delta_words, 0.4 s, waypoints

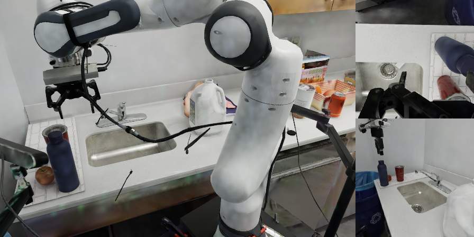R -315 395 722, 0 100 0, -93 0 -38, 88. Camera 675, 0 49 87, 100 1 0

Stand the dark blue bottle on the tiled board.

done
